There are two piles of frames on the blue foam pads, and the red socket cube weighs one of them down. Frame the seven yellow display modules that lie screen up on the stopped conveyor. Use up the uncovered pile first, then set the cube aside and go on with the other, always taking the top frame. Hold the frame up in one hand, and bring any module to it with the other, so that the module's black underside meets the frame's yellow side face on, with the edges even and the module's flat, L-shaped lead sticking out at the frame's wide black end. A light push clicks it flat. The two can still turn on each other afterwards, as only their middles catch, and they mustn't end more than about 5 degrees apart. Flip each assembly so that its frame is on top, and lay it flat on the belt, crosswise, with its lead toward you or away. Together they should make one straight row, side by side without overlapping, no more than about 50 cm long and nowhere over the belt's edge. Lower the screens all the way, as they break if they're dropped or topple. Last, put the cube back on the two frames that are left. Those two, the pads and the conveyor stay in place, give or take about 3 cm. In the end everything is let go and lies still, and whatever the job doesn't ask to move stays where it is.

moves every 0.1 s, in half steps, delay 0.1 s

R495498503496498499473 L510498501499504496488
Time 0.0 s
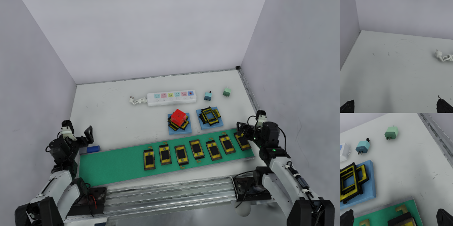C557 R590714370489554584596529494094 L384707364498530595599487506095

R491498505492496497473 L520496503495506491488
R478492513481490493482 L546492505489514482492
R464480523475484488500 L570484508486522474500
R453466533470478483500 L589470511483526465500
R453468533467478479500 L598468509482528459500
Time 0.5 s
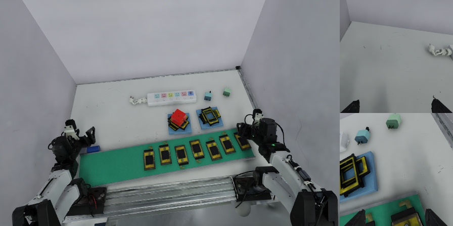C557 R585714372485564575596526497068 L391707364508536593598479500083

R471482520474484482500 L575480501483522467500
R471488516473484480500 L575484499481522465500
R470492512469482479500 L579486500477524462500
R472486514476484482500 L570482502482520469500
R466486521474482482500 L580474504483524465500
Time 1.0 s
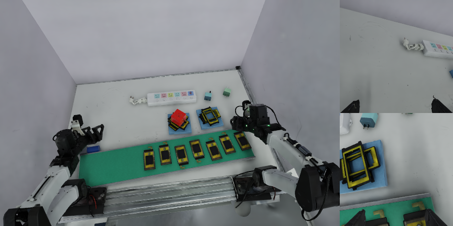C557 R578713376483578560598518503068 L404704365526542587592462491083

R468496513469482479500 L585476501479524463500
R472492512474484482500 L571476500484522469500
R467494517472480482500 L580468504485524465500
R468502509468480481500 L585468502483526463500
R474500508474482484500 L572472503487522468500
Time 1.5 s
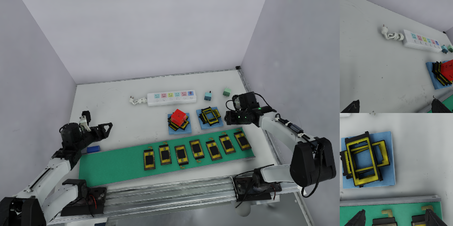C557 R572714380485589544599512510068 L416703365543547577583446487083

R468504513470480481500 L581464502487524466500
R467508507466478481500 L585458502486526461500
R471502508472482484500 L574456505491522466500
R466510509470478481500 L584454508489526464500
R470514500464478481500 L588452507490526460500
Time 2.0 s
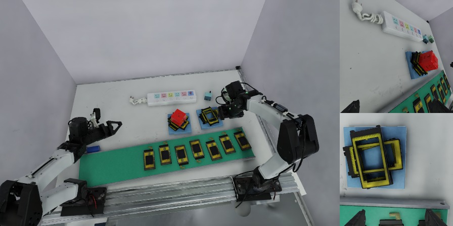C557 R565716384488596525598507519068 L428703365560547565570430486083

R473506502470480483500 L576452507493524467500
R471512504470480483500 L584448506493526463500
R475514494466480481500 L588444505492526460500
R479506495474482484500 L576448505495524465500
R481506495478484487500 L584446504491526462500
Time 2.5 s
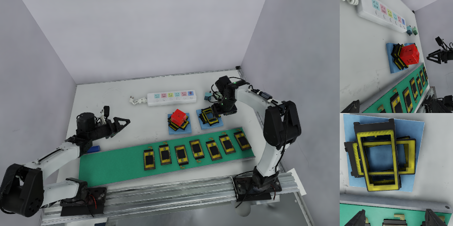C557 R558719388494599508596504527068 L441701366575542552555417488083

R492504483480486487500 L586442505492526458500
R498496488485490490500 L576444505495524465500
R497494491491490493500 L582444504493526463500
R500494488493492493500 L587440503490528458500
R500492488495494493500 L574442503495524465500
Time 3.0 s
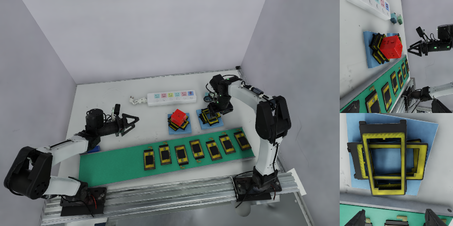C557 R556721388497600500595503531068 L454699367586532540539408492083

R499492492497494495500 L579446500493526463500
R499492494497494495500 L571442498493526463500
R499494496497494495500 L573442501495526465500
R501496496 L567446500495524467500
L557446496498522469500
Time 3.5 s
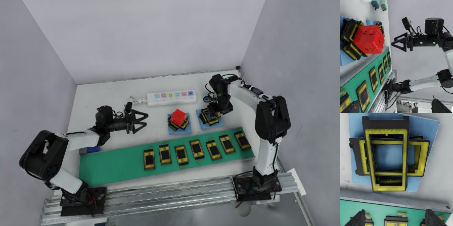C557 R556720387498600499594502534068 L466696369594520527521402498083

R503502496 L549450495500520474500
L541456494501518478500
L535458493501516480500
L529462492503514482500
L529466492502512484500
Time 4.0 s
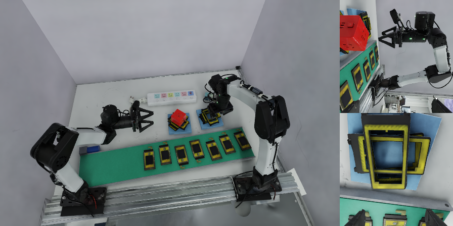C557 R556720387500600497594501534068 L473693369598509519509400502083

L529468492502512486500
L529470492502512486500
L525470494504512488500
L517474494503510490500
L513476496505508493500
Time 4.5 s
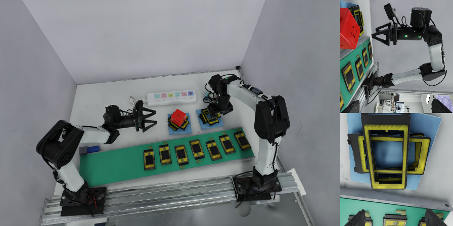C557 R556720387500600497594501534068 L476692369599505516505400504083

L511476496507508493500
L511480496507506495500
L511480496507506495500
L509484495505506497500
L505488495
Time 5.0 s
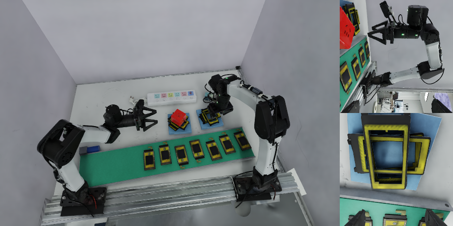C557 R556720387500600497594501534068 L477690369599503514502400503083

L502496498
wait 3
R498504500
R498506500
R496514501
R494522501
R492528501
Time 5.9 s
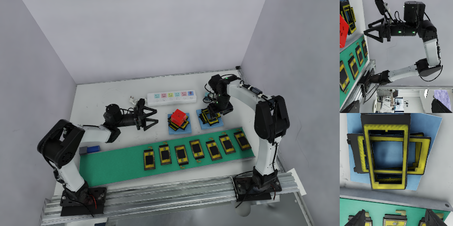C557 R556720387500600497594501534068 L478688368599502512501400502083

R488534500
R488538498500502500500
R489544494
R491546491
R493546491
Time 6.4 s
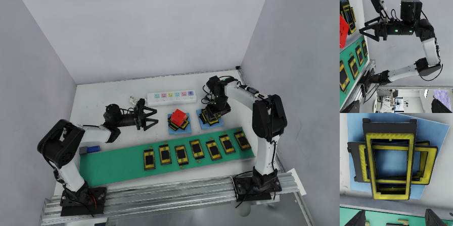C557 R554724388500600498594501535068 L478688368599502512501400502083

R493542493
R495540493
R497534491
R499534490
R499532490
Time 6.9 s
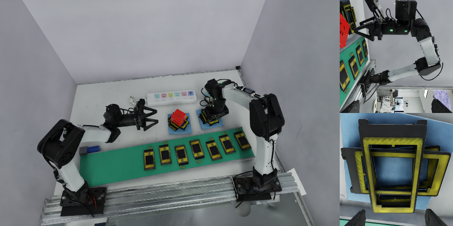C557 R553729388500600498594501535068 L478689368599502512502400502083

R499532490
R502530488
R502526488
R502522488
R502518488
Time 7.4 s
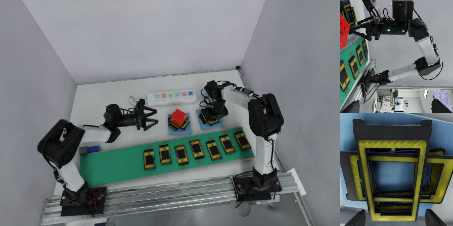C557 R553732389499600498594501535068 L478689368599502512502400502083

R502518486
R502518486
R502518486
R502514488
R501508494
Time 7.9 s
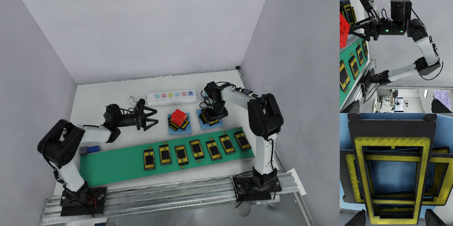C557 R554734387500600497594501534068 L478689368599502512502400502083

hold
hold
hold
hold
R500498498500500500473
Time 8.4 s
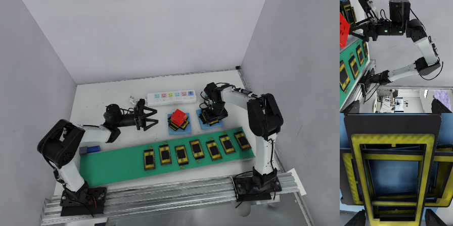C557 R553734387500600497594501534068 L478689368599502512502400502083

R500498498500500500473
R500498498500500500483
R500498500502500500485
R500498500502500500485
R500498500502500500485
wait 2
R500492500
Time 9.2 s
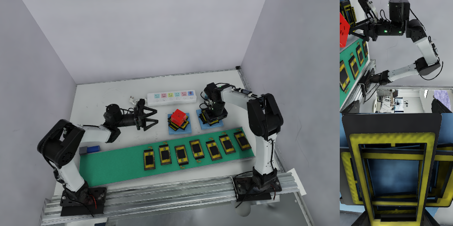C557 R554734387500600497594501534057 L478689368599502512502400502083

R500486500504500503490
R500474500
R500460500506500503490
R500444502506500503490
R500430502508500503490
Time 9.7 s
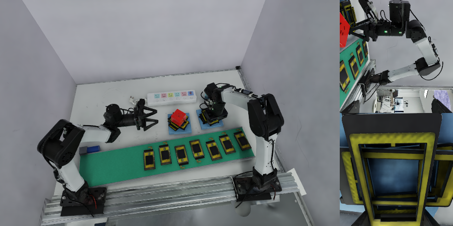C557 R554734387499600498594501534057 L478689368599502512502400502083

R492424499505500509490
R484422498502502514490
R463422492500504528490
R445422488496506542490
R430422479494508554490
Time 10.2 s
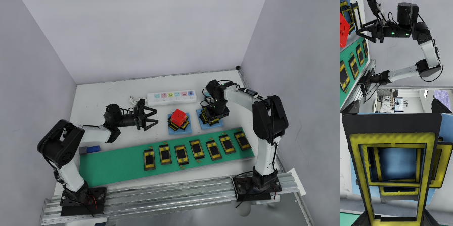C557 R552727386495600499594505533057 L478689368599502512502400502083

R421422476491510561490
R417426471490510565490
R418430468488510567490
R416434467488510569490
R413432473489510571490
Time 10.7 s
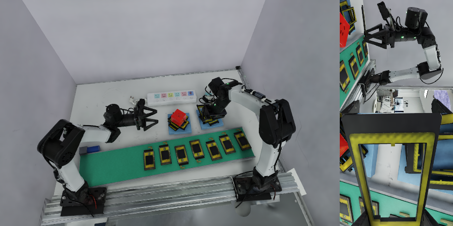C557 R540718379463593494589537525057 L478689368599502512502400502083

R410428477491510572490
R408424480493510574490
R406418482495510574490
R404414482495508576490
R403412484495508576490
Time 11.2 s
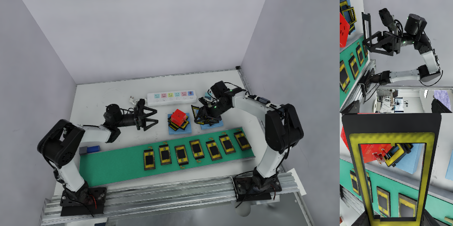C557 R529713373437577492576564514057 L478689368599502512502400502083

R403408486496506578490
R405406486496506578490
R405400488498506579490
R407394488500506579490
R408388490502504579490
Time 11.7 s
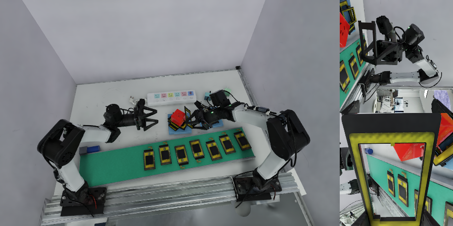C557 R515708367414551494551586501057 L478689368599502512502400502083

R413384489505504578490 L504500501
R420382492507504574490 L510500501
R438396497509502562490 L510500499
R450416499509500550490 L516500500
R459430504509502538490 L518502501
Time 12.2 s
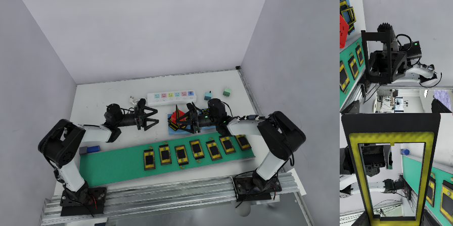C557 R500697363401517497517598494057 L479689368599502511502400502083

R463440505509502532490 L520502503
R467452503508502526490 L518502503
R473462504509502522490 L514502502
R481466507510504518490 L510502501
R482468510510502514490 L510504501
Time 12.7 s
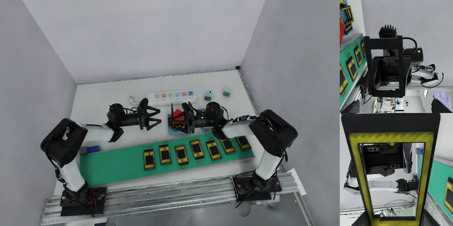C557 R495693361400506497506600494057 L482688368599501511501400501083

R480472509510502512490 L510504501
R478476509509502509490 L512504502
R476476511511502510490 L512504502
R480472513511502510490 L508504501
R485468516513502510490 L504506501
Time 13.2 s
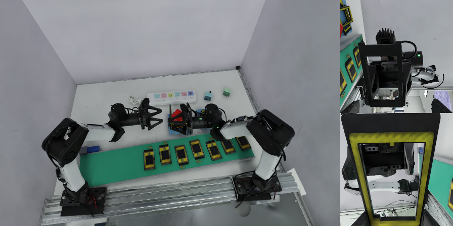C557 R493693360400505497505600492057 L483688369599501511501400501083

R487464518512502512490 L502504500
R487464516514502512490 L502504500
R487464516514502512490 L502504500
R487464516515500510490 L502504500
R490468515513500510490
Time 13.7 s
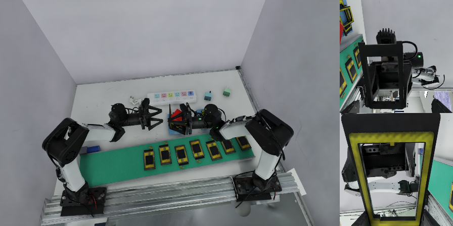C557 R492692361400504498504600494057 L484689369599502511502400502083

R493476509509500507490
R497490504506500503490
hold
hold
hold
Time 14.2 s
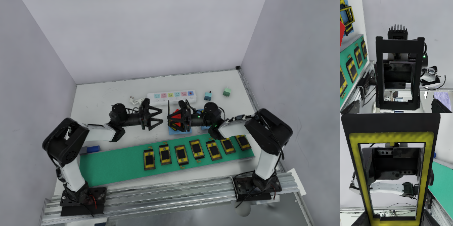C557 R491689362400500499500600498057 L484689369599502512502400502083

R499502496 L505496497502500498500
R495502491500498498490 L509494493504502499500
R490502482500496498490 L514492488506504499500
R489502478498494498490 L516488486507504497500
R491502480 L512490490507504497500
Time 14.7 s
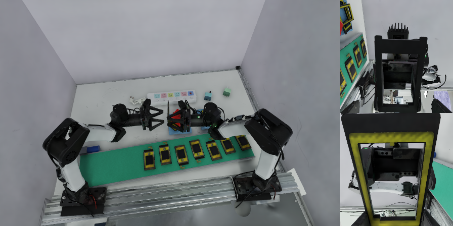C557 R490689361400500497500600499057 L486689367599502510502400502083

R492502483498496500490 L510492489506504499500
R492502485498496500490 L508492489506504499500
R492502483 L506492487506506499500
R492502483498496500490 L506494485506506499500
R492502483498496498490 L506494485506506499500
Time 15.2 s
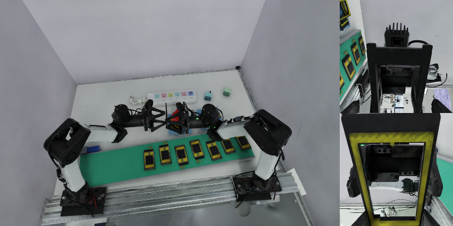C557 R488689358400500494500600499057 L487688365600502508502400502083

R496502489 L504494488506506499500
R497502493 L503494490506504499500
R499502496 L501494494506504499500
R501502496 L499494494506504499500
R501502496 L499494496506504499500
R501502496 L499494494506504499500
R500504498 L499494496
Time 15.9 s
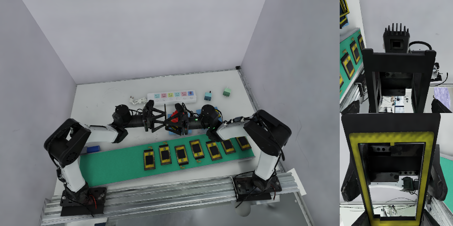C557 R488689357400500493500600499057 L488688365600502507502400501083

R500502498 L499494496
L498494498
L498496500
L498496500
R500496498 L500496502
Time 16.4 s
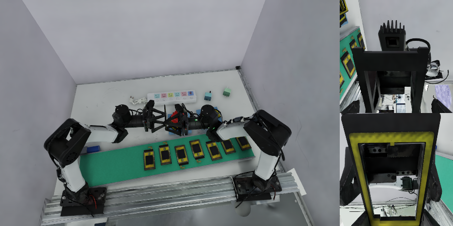C557 R488690357400502493502600498057 L488688364600502505502400499083

R500494498 L500496502
R500496498 L500496502
R502496500 L500496502
R502496500 L500496502
R502496500
R502496500
R502496500
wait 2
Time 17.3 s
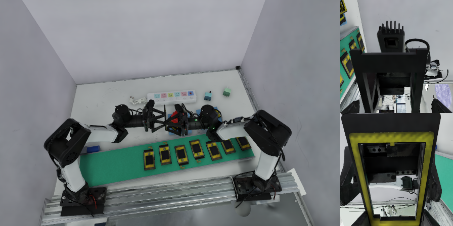C557 R488689356400501493501600498057 L488688364600501505501400499083

hold
hold
L500500502498498500460
L500500500498498500460
L498500500498498500472
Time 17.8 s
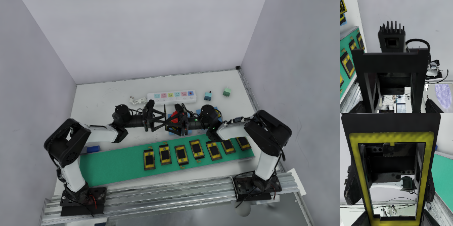C557 R488689356400501493501600498057 L488688364600501505501400499057

L498498500500500500485
L498498500500500500485
L498498500500500500485
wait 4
R500502500498500500515
R500502500498500500515
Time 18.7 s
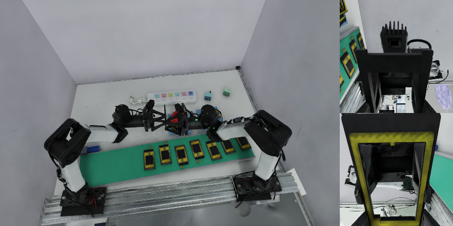C557 R488689356400501493501600499057 L488688364600501505501400499057

R500502500498500500513
hold
hold
hold
R506502503
R511502508
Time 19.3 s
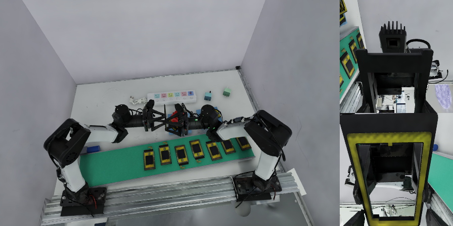C557 R488689356400501493501600498070 L488687364600501505501400499057

R527504512500498498500 L486502502
R539506512 L469502503498498500490
R537512508503498490500 L443502506498494500490
R525514494504496484500 L418506508498494500490
R511514483507496481500 L410506509500494500490
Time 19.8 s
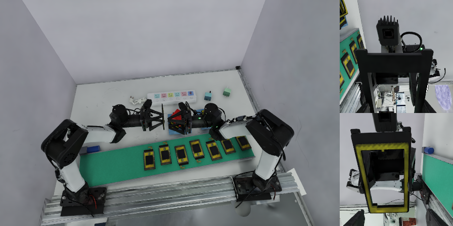C557 R492690360400502496503600498070 L484687365600501508501400499057

R499526480508496475505 L410504507500496500490
R489540478507498469505 L411506501500498500490
R479548477508500463500 L410506497498500500490
R478536483507500469500 L432508496
R476528486511502467500 L432508494498502500490
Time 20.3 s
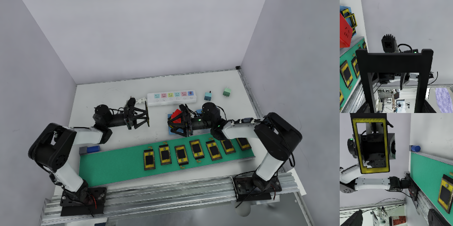C557 R492694357402517495517599501074 L466686368599500515500400498057

R475526488513504466500 L428510493498502502490
R472528486514504464500 L420512492496500501490
R468536481517504456500 L426508497
R468544481518506450500 L442510493496502501490
R466550481518508444500 L470514487496506501490
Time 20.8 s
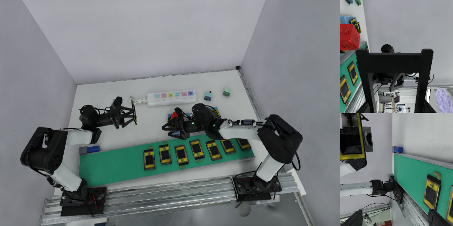C557 R487699354407536500536593506074 L451685370598499519500400497057

R469558479519508440500 L484516485494506501490
R473570480518510436500 L496516487494506501490
R476586482516510432500 L498516490494504501490
R480592483515512429500 L497514491494502501490
R482588483515512429500 L497514493494502501490
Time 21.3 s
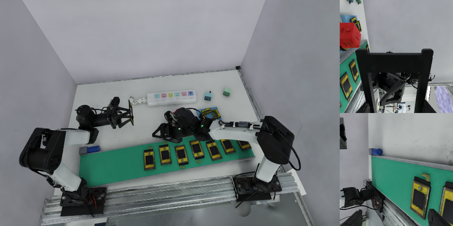C557 R478706349423563509564576514074 L449685369598500517500400497057

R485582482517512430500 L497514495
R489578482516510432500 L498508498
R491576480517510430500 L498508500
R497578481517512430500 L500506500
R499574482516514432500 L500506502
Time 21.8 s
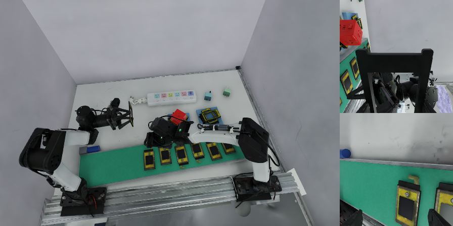C557 R470715346445581518583552517074 L449686368599500517500400498057

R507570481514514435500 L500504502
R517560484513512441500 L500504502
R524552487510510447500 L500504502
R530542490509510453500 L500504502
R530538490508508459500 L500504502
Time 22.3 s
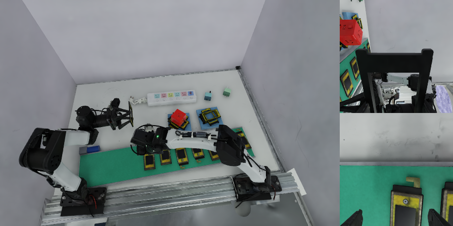C557 R464723343469591527595528516074 L448686368599500517500400498057

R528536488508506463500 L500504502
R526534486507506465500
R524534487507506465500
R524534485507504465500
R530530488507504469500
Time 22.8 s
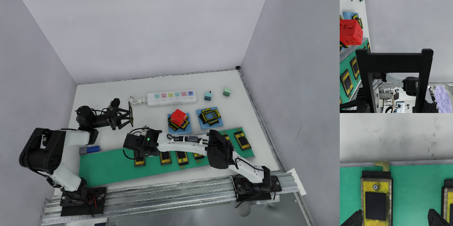C557 R463725342481593531598516514074 L448687368599500517500400499057

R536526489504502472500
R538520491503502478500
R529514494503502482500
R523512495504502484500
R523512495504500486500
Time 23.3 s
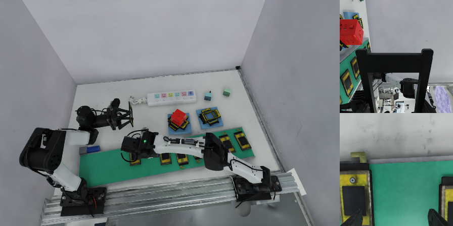C557 R464727341487594532599509513074 L448687368599500517501400499057

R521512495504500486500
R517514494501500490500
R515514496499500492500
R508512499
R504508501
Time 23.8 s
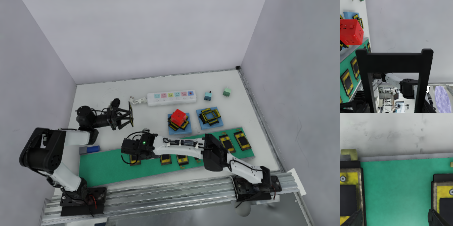C557 R466728340492594534599504513074 L448687369599500517501400499057

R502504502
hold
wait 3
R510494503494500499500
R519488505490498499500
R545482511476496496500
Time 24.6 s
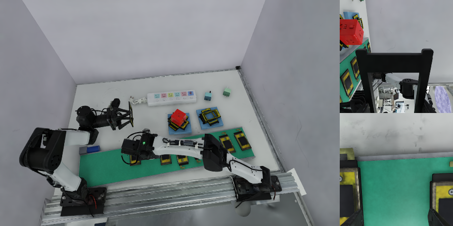C557 R467729340493594533599502513074 L448687369599500517501400499057

R563472511466496497500
R553452514467496503500
R539440512470496512500
R524446500472492514500
R526466490472490510500
